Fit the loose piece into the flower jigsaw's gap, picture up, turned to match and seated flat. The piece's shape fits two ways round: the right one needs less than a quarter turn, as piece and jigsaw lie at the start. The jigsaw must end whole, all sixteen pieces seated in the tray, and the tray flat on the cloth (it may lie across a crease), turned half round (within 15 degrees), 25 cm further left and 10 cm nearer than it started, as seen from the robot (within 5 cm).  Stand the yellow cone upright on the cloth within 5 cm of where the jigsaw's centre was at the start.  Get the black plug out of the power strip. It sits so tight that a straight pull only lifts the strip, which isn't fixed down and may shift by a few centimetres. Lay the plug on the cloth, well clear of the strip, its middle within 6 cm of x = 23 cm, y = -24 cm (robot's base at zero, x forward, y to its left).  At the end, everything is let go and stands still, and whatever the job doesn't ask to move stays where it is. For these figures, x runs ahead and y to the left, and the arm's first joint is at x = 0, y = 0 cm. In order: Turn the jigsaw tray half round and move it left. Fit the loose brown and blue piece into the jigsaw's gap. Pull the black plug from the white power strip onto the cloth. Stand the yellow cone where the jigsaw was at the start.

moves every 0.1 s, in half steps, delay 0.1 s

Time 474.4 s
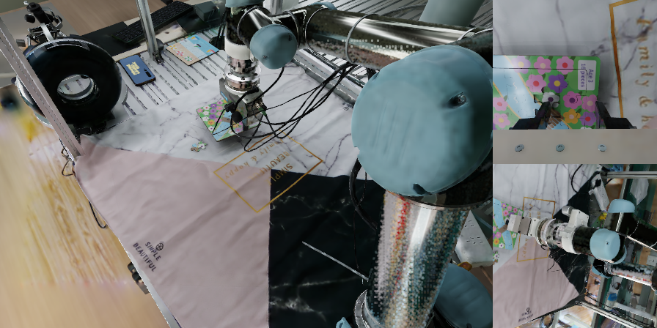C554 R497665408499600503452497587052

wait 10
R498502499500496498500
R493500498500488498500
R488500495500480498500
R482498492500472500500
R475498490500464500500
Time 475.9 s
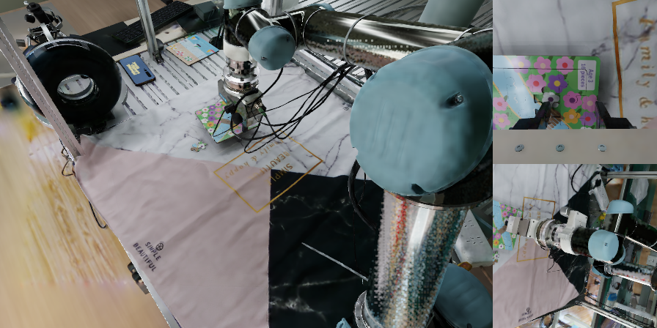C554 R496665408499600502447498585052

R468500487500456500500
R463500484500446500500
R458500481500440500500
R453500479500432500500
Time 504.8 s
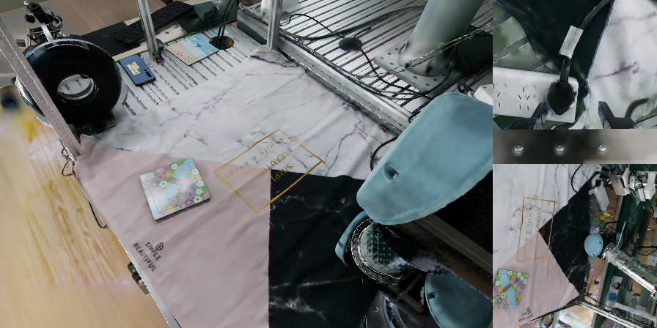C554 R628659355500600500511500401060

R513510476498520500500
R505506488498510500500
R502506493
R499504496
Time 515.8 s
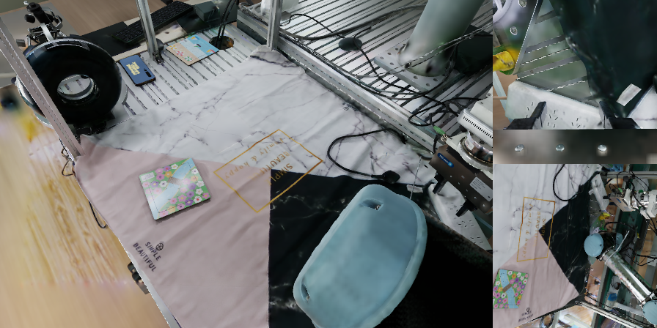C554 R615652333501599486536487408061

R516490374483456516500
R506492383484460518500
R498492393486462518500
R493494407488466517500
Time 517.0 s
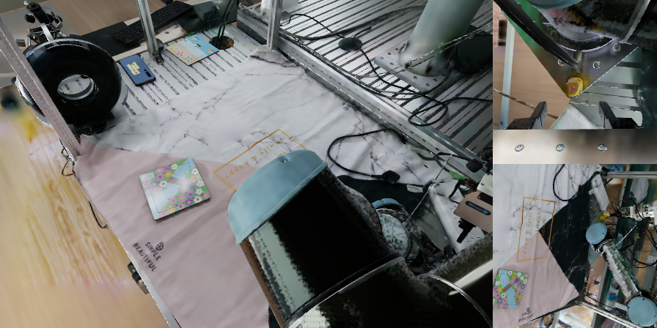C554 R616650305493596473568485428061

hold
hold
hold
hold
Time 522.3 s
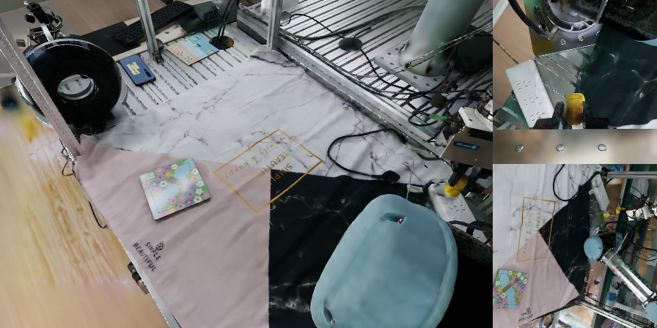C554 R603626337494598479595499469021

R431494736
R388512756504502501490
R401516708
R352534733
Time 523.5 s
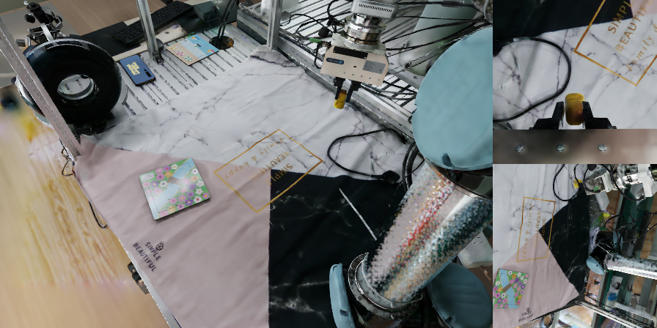C554 R559636404494598481595500468021

R318572574
R268596572496500501490
R320576549
R280596542
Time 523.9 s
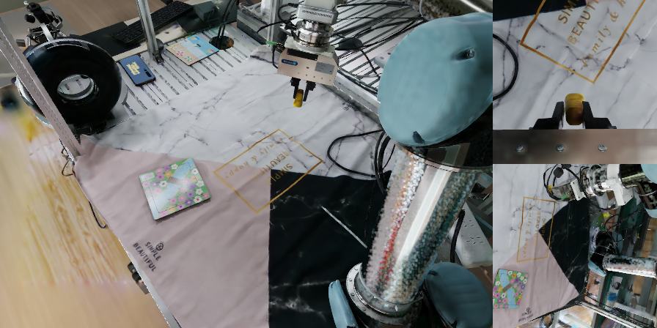C554 R534645414493598480595500468021

R259610527496500501490
R304590518
R302594506
R324584496496502501490
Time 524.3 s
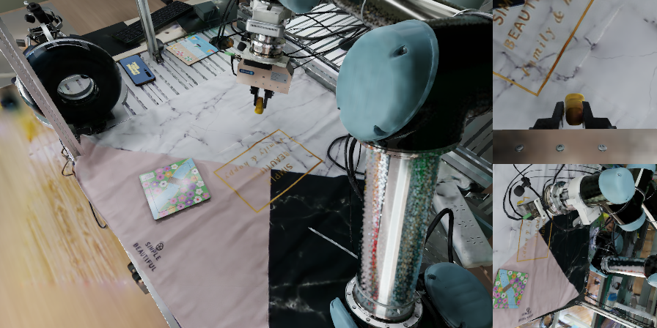C554 R505658418493597478595500468021

R358570492
R400550494
R441532496
R468518498
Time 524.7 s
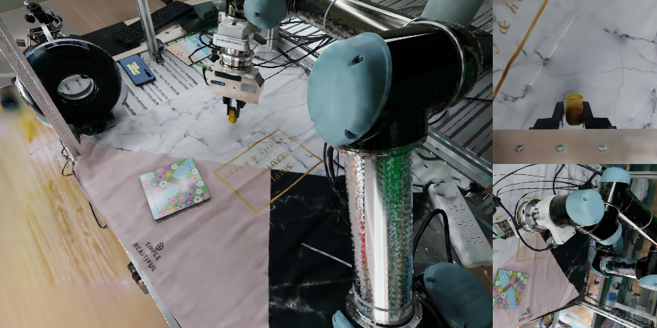C554 R489666417492597477595500468021

R485510499
R494506501
R499504502
hold
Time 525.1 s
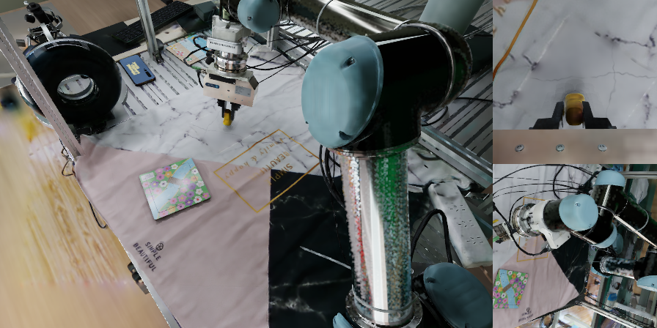C554 R487667417492597477595500467021

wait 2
R502506501
R502514500
R502516500
R501518498
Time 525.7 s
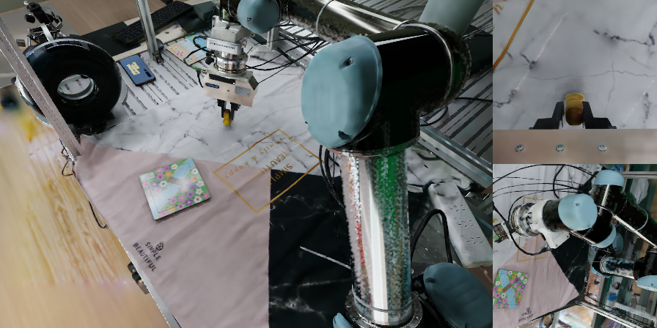C554 R487668417492597477594500467021

R501514498
R501510498
R501506498500500500530
R501504498500500500530
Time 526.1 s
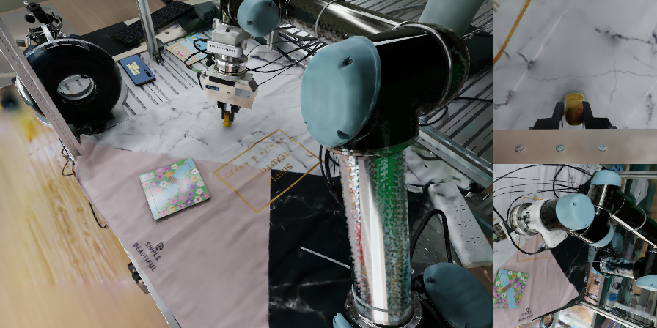C554 R487669417492597477594500467026

R501502498500500500524
R502500500500500500505
hold
hold
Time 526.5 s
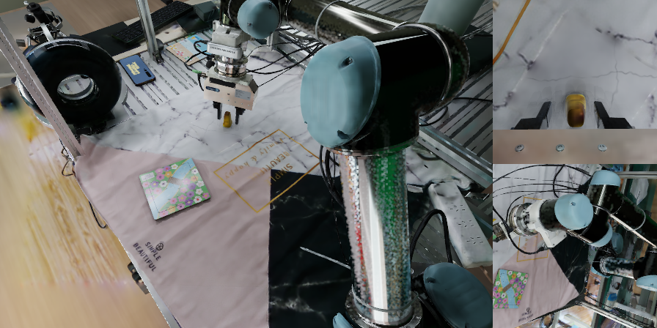C554 R487670417492597477594500467050

R500496500
R500460500500500500521
R500426500500500500521
R500382500500500500533
R500350500500500500521
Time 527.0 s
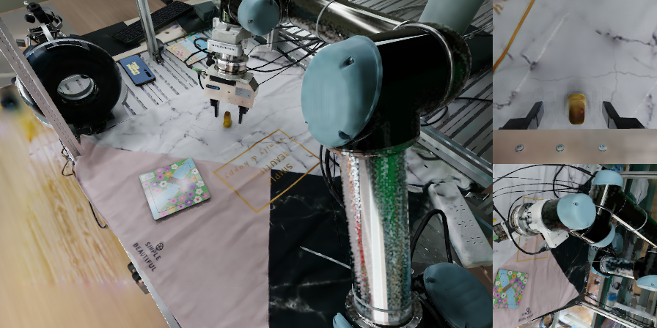C554 R488665417492597477594500467077

R500376500500500500513
R500410500
R500446500
R500472500
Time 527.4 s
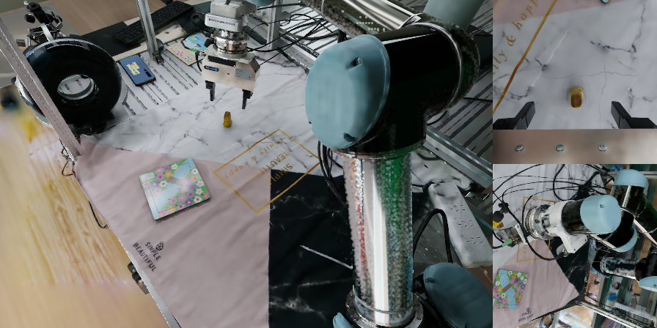C554 R488651417492597477594500467089

R498488500
hold
R498506500
R500510500
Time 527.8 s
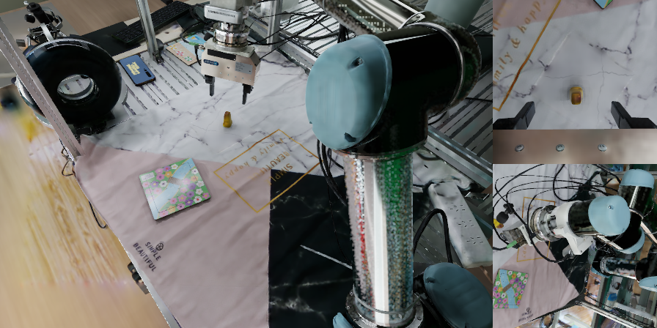C554 R488648417492597477594500467089

R500510500
R500510500
R500508500
R500504500
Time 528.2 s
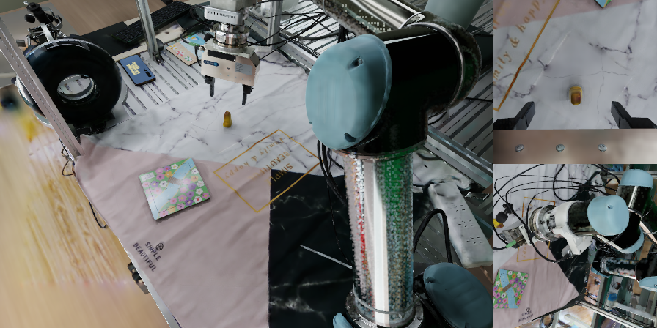C554 R487649417492597477594500467089

hold
hold
hold
hold
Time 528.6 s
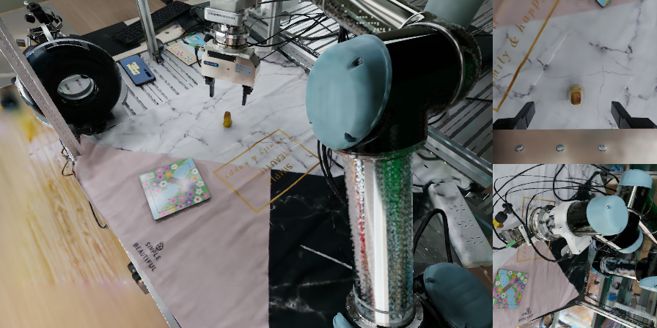C554 R487649417492597477594500467089

hold
hold
hold
hold
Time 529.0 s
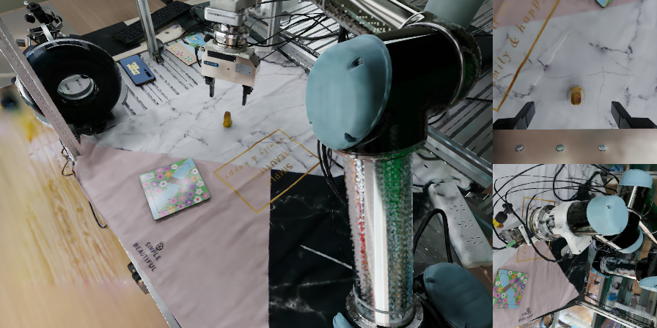C554 R488649417492597477594500467089

hold
hold
hold
hold
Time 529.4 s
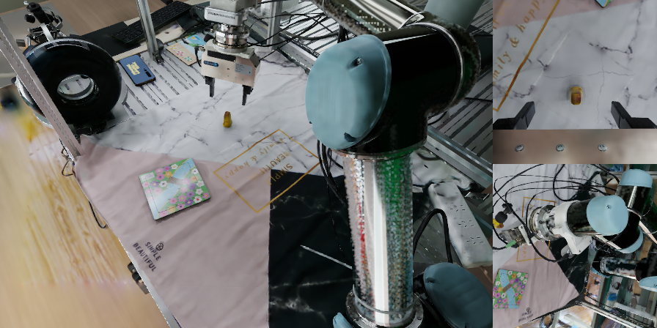C554 R487649417492597477594500467089

done
